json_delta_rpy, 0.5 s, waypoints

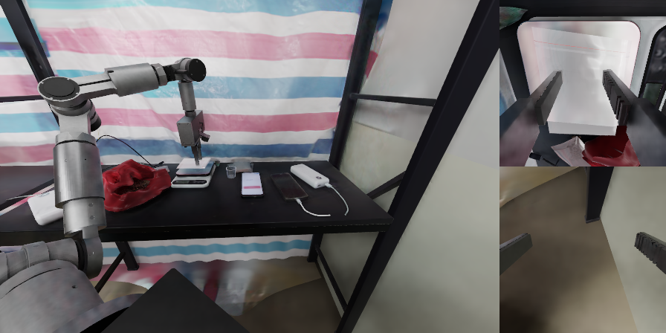R 471 -152 -375, 55 19 -82, 34 -94 1, 92. L 526 528 66, 8 6 -99, -82 -56 -10, 37. Base. Head 33 26. Camera 125 27 327, 76 50 -43, 55 -84 0

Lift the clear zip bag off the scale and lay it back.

{"right": {"position": {"x": 0.1, "y": 0.0, "z": -0.2}, "rotation": {"roll": 0.1, "pitch": -0.1, "yaw": 0.0}}, "left": {"position": {"x": -1.0, "y": -3.0, "z": -15.4}, "rotation": {"roll": -0.3, "pitch": -0.3, "yaw": -0.4}, "grip": 0.56}}
